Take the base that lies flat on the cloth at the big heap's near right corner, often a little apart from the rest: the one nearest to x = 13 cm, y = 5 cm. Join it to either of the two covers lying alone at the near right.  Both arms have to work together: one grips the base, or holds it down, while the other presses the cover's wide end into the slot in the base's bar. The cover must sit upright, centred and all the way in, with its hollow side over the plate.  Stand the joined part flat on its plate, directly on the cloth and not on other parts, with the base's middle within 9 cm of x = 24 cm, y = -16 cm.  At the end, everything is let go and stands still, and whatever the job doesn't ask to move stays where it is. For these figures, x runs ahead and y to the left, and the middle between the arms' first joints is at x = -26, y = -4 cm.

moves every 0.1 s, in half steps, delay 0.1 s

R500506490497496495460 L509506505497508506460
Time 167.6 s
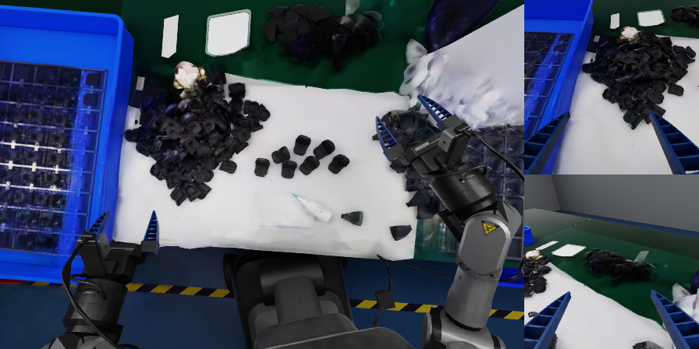C589 R575652292455527585588500547102e602644166 L424659229503560580600498498102e454646126

R497512479494492489460 L517510511494516511460
R498514475492492489466 L519510511492518511464e448478486
R498514475492494489485e534482491 L519510511492518511483e438470481
R498516473490492486495e534480491 L521518507490520513494
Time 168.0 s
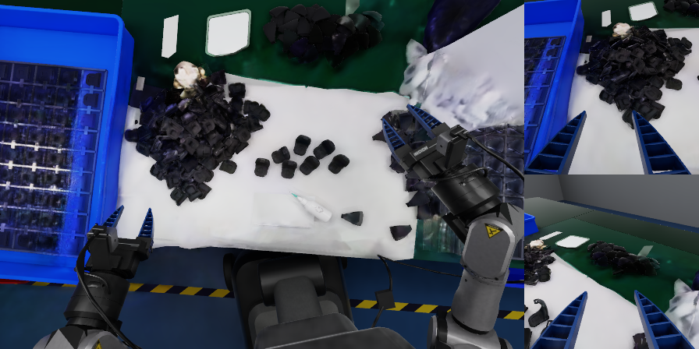C589 R574654288453533582586497551058e606642165 L427660231507563577599504488056e447644125

R496516473492490487500 L519516509492518511500
R498514475492492489500 L518512513494518511500e453478501
R498516473492492487500 L518512513492518511500e443470502
R498514475492492487500 L519516507492518511500
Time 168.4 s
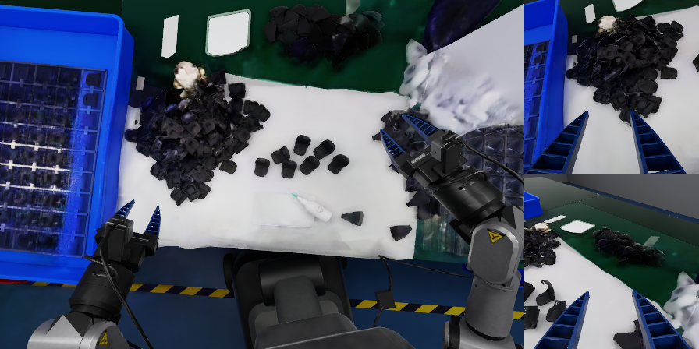C589 R574658283452543577583492556055e611639164 L431663234511568573596511474053e438640125

R498514475492492489500 L519512511494518513500
R496514475492492489500 L518512513492520513500e455476519
R498514475492492489500 L518510513492518511500e449470519
R496514473492492487500 L519512511492518511500
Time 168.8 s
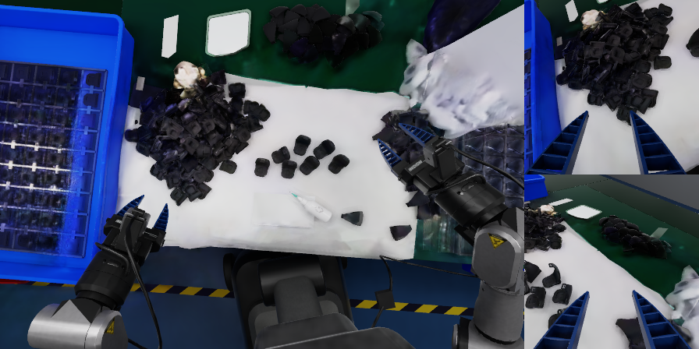C589 R573660278452551571578489561055e614637163 L435665236515573567590518461053e430636128

R498516473490492486500 L521512511494520513500
R496514475492492489500 L516510513494518513500
R498514475492492489500 L516512513492518511500e457470530
R496516473490490488500 L518512513492518511500e451464531
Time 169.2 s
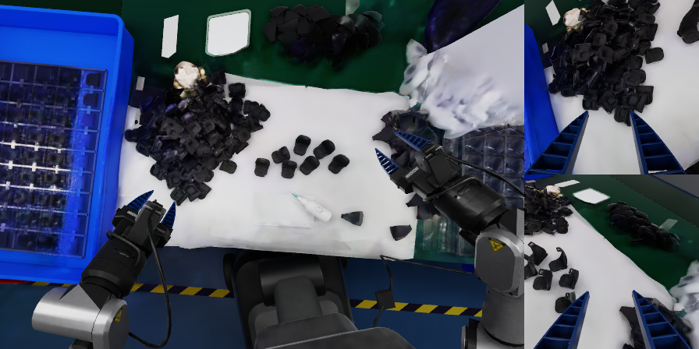C589 R573663273453559565574486566055e617635164 L439668238517577561583523449053e424633134

R498514475492492487500 L519512509492518513500
R498512475494492487500 L519510511494518513500
R494514473492490489500 L518510513494520513500
R498516475492492489500 L516510513494518511500e468468540
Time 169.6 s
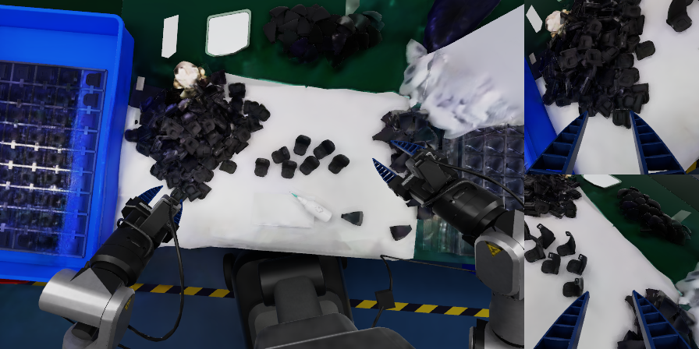C589 R572666267455567558568484571055e620633165 L443670240518582555573526437053e417628141

R497514477492492489500 L516510515494518511500e465462541
R496512475492492487500e532474513 L517514511492520513500
R495510477492492487500e534468513 L519510511492518511500
R496514473492490489500 L518510513492516511500
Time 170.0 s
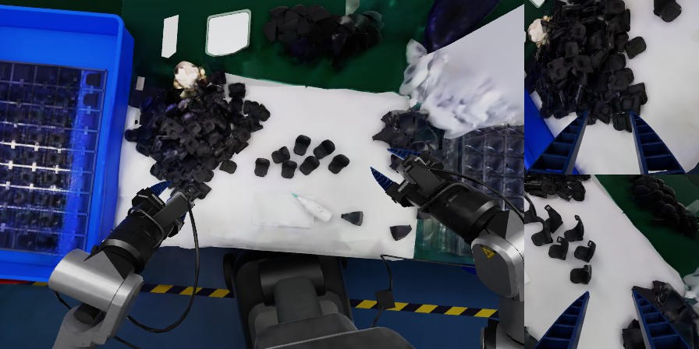C589 R572669263458575552563483576055e624630167 L446673242518586548562529427053e412624149

R498516473492490489500 L518510513494518513500e480470550
R497514477492492489500 L518510513494518511500e479464547
R495512477492492487500e533464525 L514510512494518513500
R496512475492490487500e538456528 L516510513494520513500
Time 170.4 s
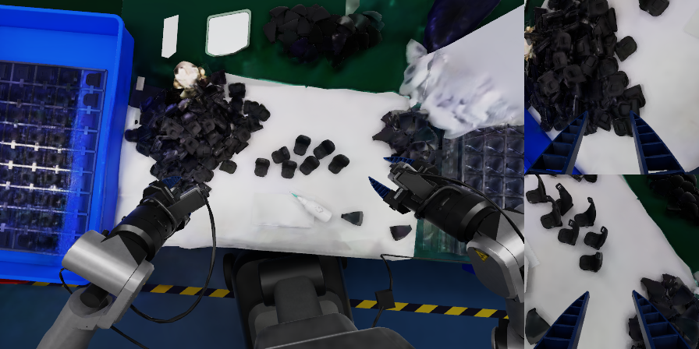C589 R572673257462581544557483580055e628626170 L450675245516589542549529418053e409620158

R498514475492490487500 L518510513494518511500e496480550
R498514475492492489500 L518510513492516511500e496472552
R494512475492490489500e523466532 L516510513492520513500
R495512477492490489500e529456537 L516508513494518511500
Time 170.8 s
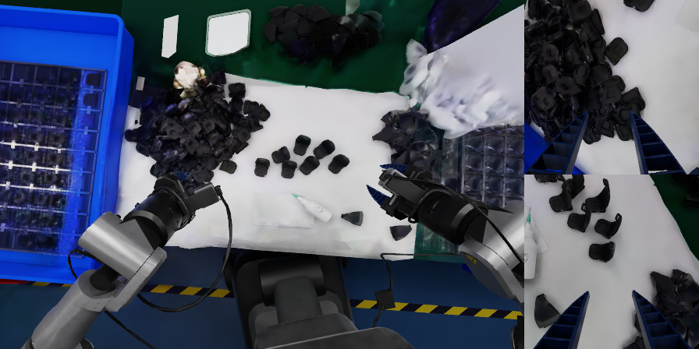C589 R571675253466586538552483584055e632621174 L453677247514592536538529412053e409617167

R497514477492490487500 L520510513494516511500
R496514475492490487500 L520512515494518513500e508474556
R495512477494490489500e514466539 L520510515494518511500e504464553
R495510479494492489500e518456543 L512508512494518513500
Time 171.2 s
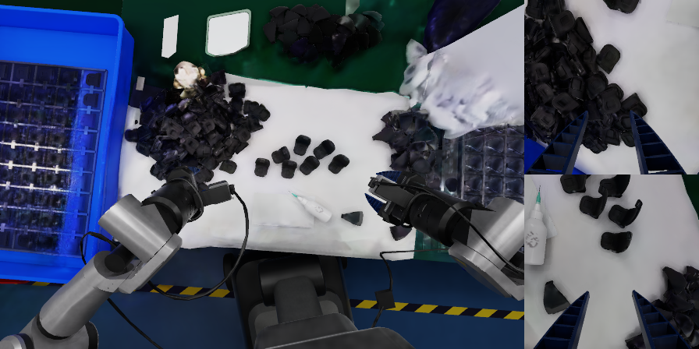C589 R571679247473591530544484588055e636615182 L458680249510595529521527406053e412615178

R500514474492490487500 L516510513492520513500
R497512477492490489500 L518508513492518511500
R495512477492492489500e501476545 L518508513494516511500e515472547
R495512477492492489500e500472551 L520510513494518511500e517464551
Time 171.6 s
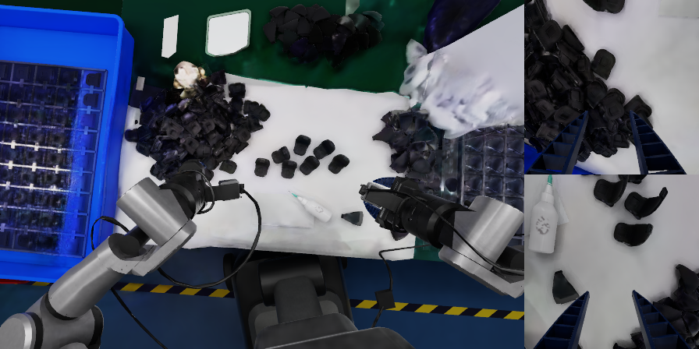C589 R571681243478595524538486591055e637611188 L461681251505597524508523403053e415613185

R497512477492490487500 L512508514494518513500
R497512477492490489500 L516508515494518511500
R493512477492490489500e490490541 L520510513492518511500
R495514477492492489500e491484543 L519510511492516511500e528472545
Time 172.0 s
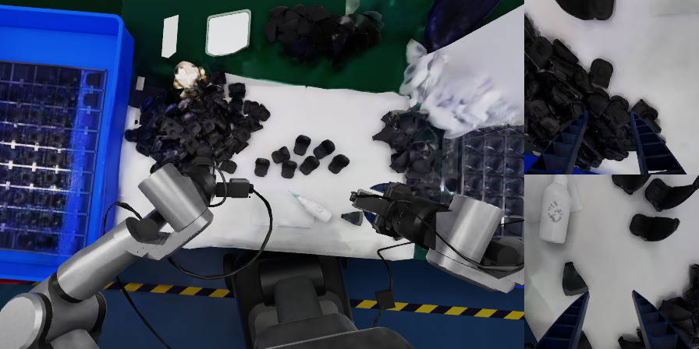C589 R570684237486598516531489594055e636608197 L465684254500598518491518402053e420609195

R499512480494492489500 L517510511494516511500e526464544
R499510480494492489500 L510506514496516514500
R495510481493494491500e487496532 L514506512495514509500
R494508485495494493500e489484535 L513506508495512507500
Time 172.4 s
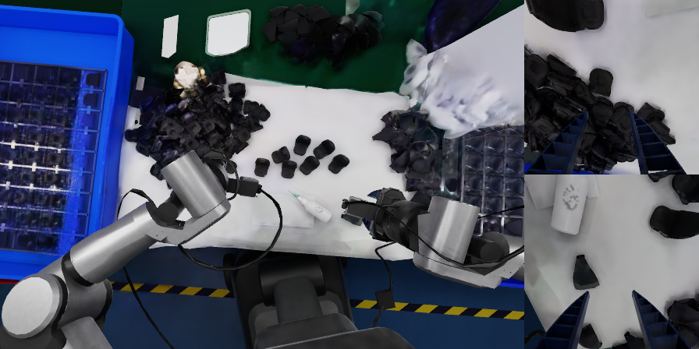C589 R570687232493599510525492596055e633608204 L468686256494599514479512403053e426605203

R500508488495494493500 L509506507497510508500e522470528
R500508486495496493500 L511506508497510508500e522464530
R498508488495496493500 L504502511497510508500
R496506489497496495500e489484531 L507504507497510506500
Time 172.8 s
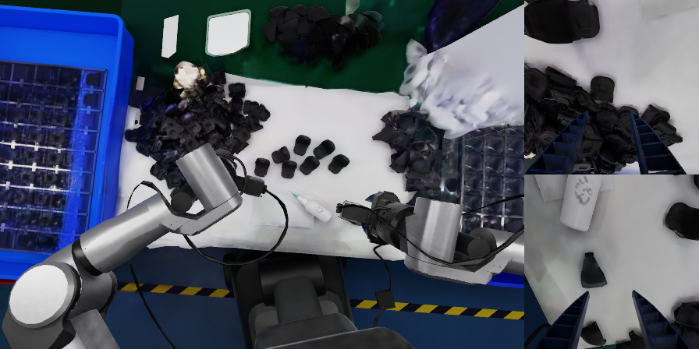C589 R570688229498600506522495597055e631607209 L471687258490599511471508405053e431601208

R498504490497496495500e490482529 L507504507497508506500
R501504492497496493500 L507504505497506506500e521474519
R501504494 L505502505e515468519
R497504493498498498500e493484519 L499500508501506506500
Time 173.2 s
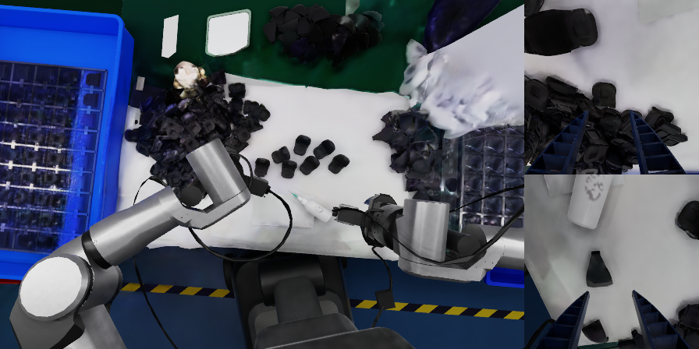C589 R570689227502600504519496598055e629605214 L473688258488599510466505406053e434599211

R499504492498496498500e490478527 L503502507499506504500
R501502496499496496500 L505502505497506504500
R499504494497498495500 L503502505497506504500e520482513
R497504491497498495500 L505502505497506504500e522478515
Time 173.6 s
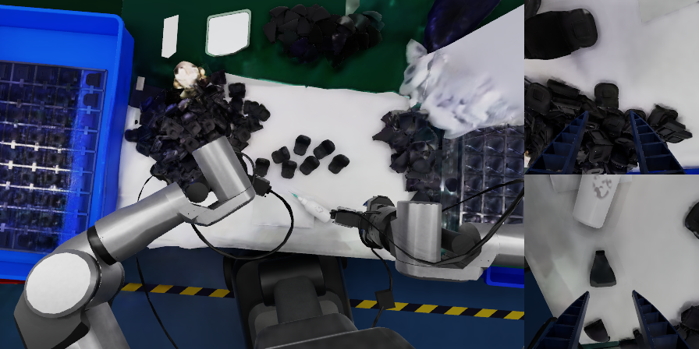C589 R569690226504600502517497598055e627603217 L474689259485599509462503408053e437597213

R500504490497496495500e486482526 L503500507499506506500
R497504491e485474530 L505502507499506506500
R503504496499496496500 L505504505499506506500
R501504494497496495500 L505502505499504504500
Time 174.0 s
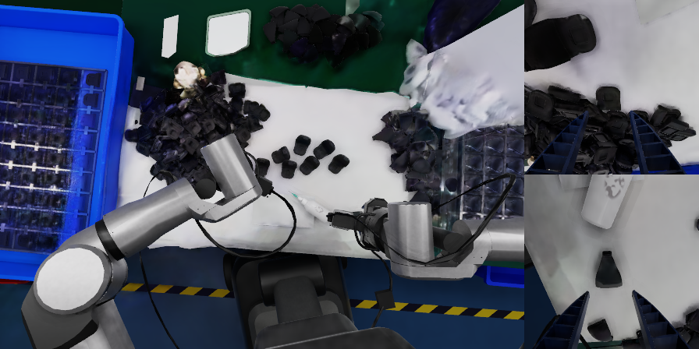C589 R569691224506600500516499599055e625602220 L475689260483598508458500409053e441595215

R499504494 L503500505498504502500e515484508
Re491484517 L499500504e511482508
Re494482515 L495498505
R502498502
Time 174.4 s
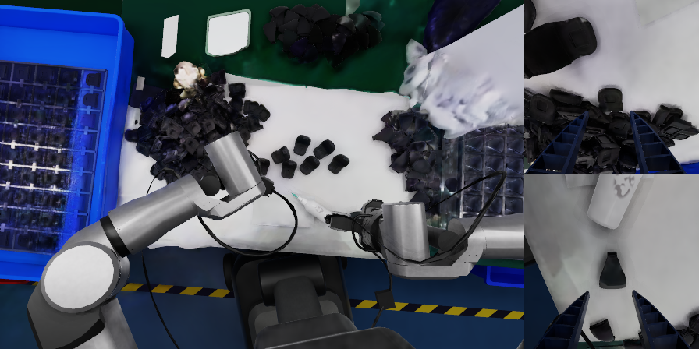C589 R569692222508600499514500599055e623601222 L475690260482598508456499410053e443594216

hold
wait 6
L500508500
L500516500500502500500
L500516498
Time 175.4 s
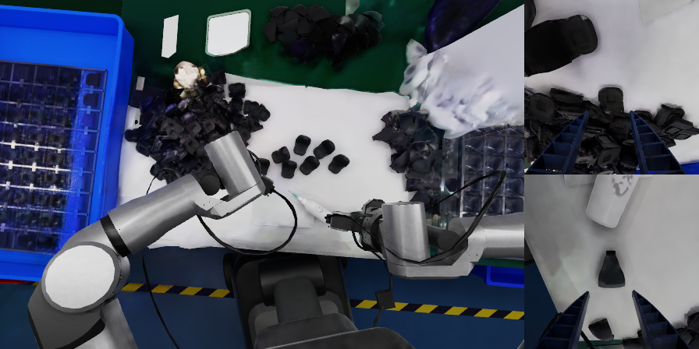C589 R569691223508600499514500599055e623600223 L475690261482598508456499410053e443593216

R500508502e489478519 L501514496
R500514502e487476522 L500512498
R505514507 L498514498
R503514505 L498512498e506496503
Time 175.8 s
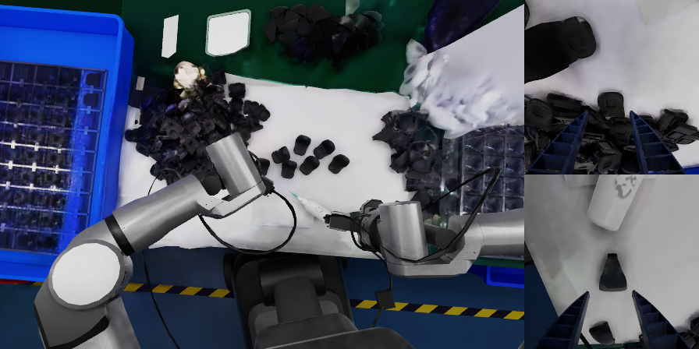C589 R569693223508600499514500599055e622597226 L475693261482598508455499411053e444595217

R500512502 L501510496e508494503
R500510500e488488514 L500506500
R500510500e487484516 L500506500
R503510505 L500508500
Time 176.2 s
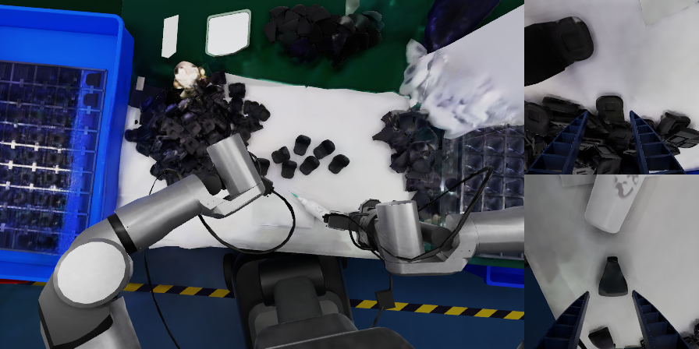C589 R569695223508600499514500599055e620597227 L475694261482598508455499411053e445595217

R503510505 L500510498
R500510502 L501510496
R500512500500498498500e488494510 L500508498
R500512498e488492512 L500508498500502500500
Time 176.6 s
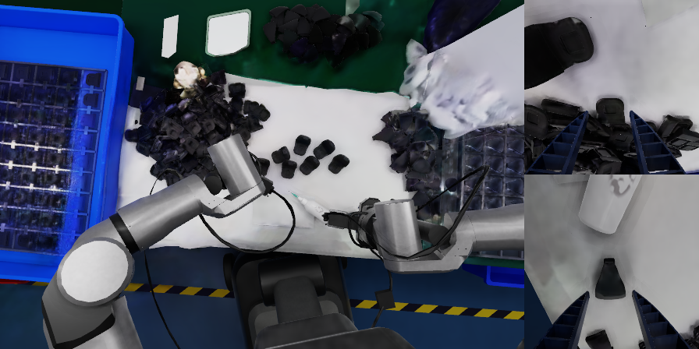C589 R569697223508600499514500599055e619596228 L475696261482598508455499411053e445595217

R501508504 L498510498
R501510504 L499512496
R499510504 L501514496
R500508500 L500512498
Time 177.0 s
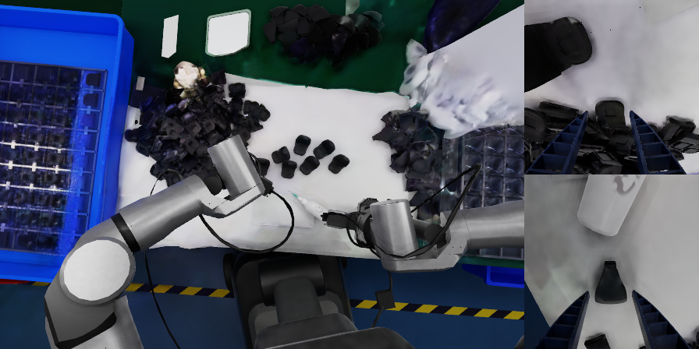C589 R569699223509600499513500599055e618595230 L475697261482598508454499411053e446596217

R500508500 L500508498
R502508500e493490507 L500506498
R502504500500500500472e495488507 L500506498500500500472
R502500502500500500472 L498504498500500502472
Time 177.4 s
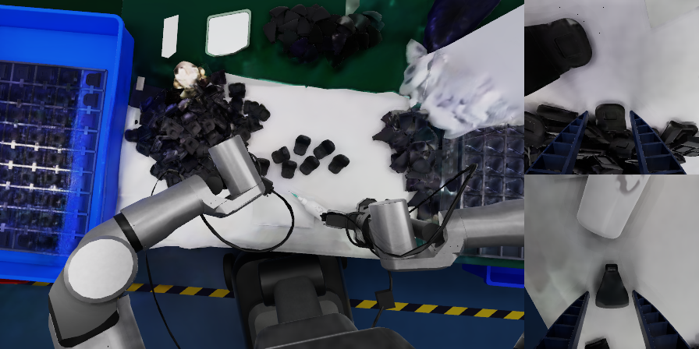C589 R569700223509600499513500599049e617595230 L475698261482598508454499411047e446597217

R500500502500500500484 L498504498500500502484
R502500502500500500488 L501504496500500500489
R502500502500500500488 L501502496500500500489
R502500500500500500488 L499502496500500500490
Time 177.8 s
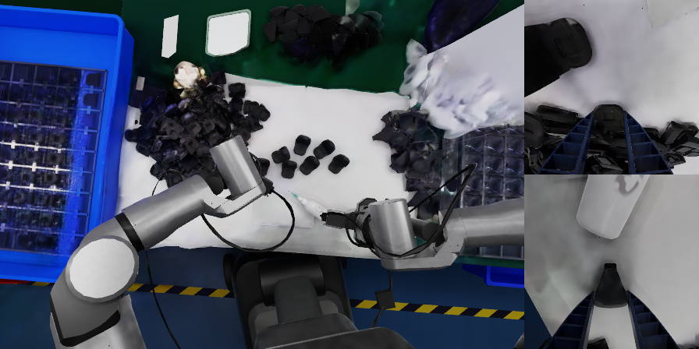C589 R569700223508600499513500599040e617595231 L475698261481598509454499411036e446597217

L499504496
L498504498
L500502498
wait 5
R500490500 L506500489
R500480500 L513500478
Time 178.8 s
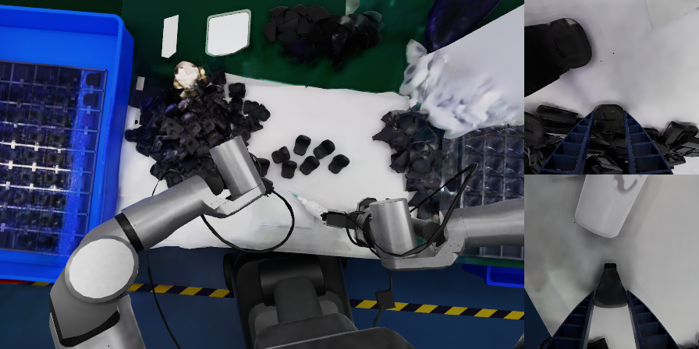C589 R569700223508600499513500599040e617594230 L475698261481598509454499411036e446597217

R499476504 L518498474
R497474504502498502490 L513488482498506500490
R497472504503496507490 L508478489500512502490
R495470503502492510490 L507470497503520505490
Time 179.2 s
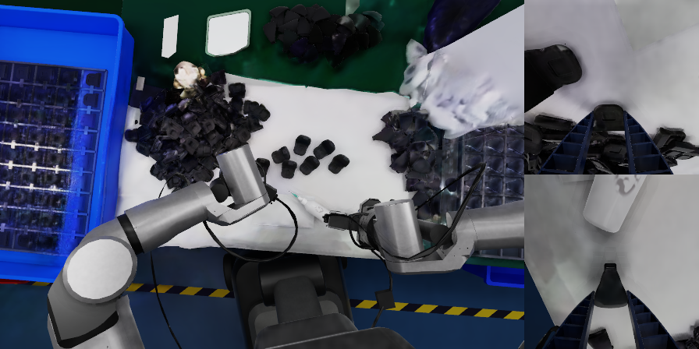C589 R569696223507600499512500599040e619591230 L478698256481598508452498412036e446596217

R491468507502490514490e527458484 L510468500505526505490
R483468507501490518490 L512468498505530505490
R480468509501490518490 L512468498505532505490
R478478509502490516490 L508476499505532505490
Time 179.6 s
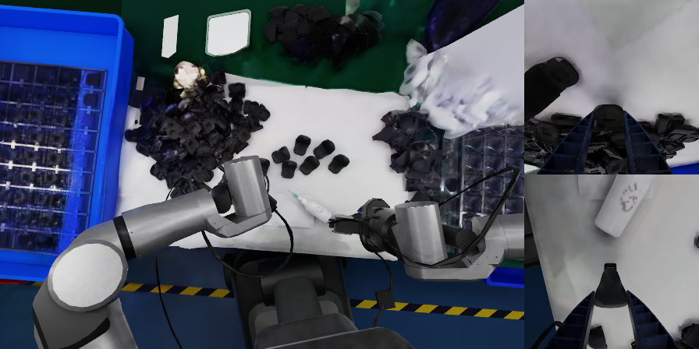C589 R567690223497600500505500600040e623585227 L480693255480597514439499421036e445592217

R476486513504488517490 L506484503507532505490
R476492511501488518490 L504490503507532505490
R476494509499490518490 L506490503507532505490e485502494
R478494511500490516490 L504490503507530505490e481504491
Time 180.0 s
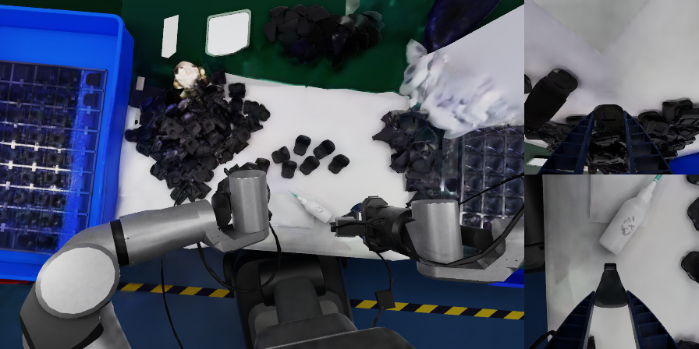C589 R561687225482598499495500600040e627580223 L482690254481595523420499440036e443589217

R478494511499490518490 L506492499506530503490
R478494511497490518490 L506490499506530501490
R480494511498490516490 L504490501506530501490
R478494513498490516490 L504490503508532503490
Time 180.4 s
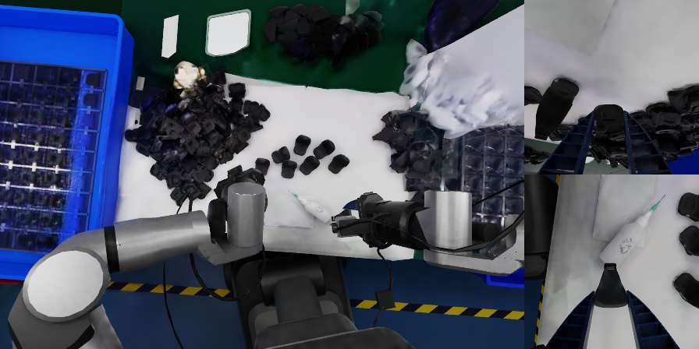C589 R555685226470595496486500599040e629578220 L483689254485594531408499460036e439589215

R478494513497490518490 L504490503508532503490e472512484
R478494513497490518490 L506490501508532501490e467516481
R480494513498492516490 L506492499506528499490
R480496511496492516490 L506492499506530499490
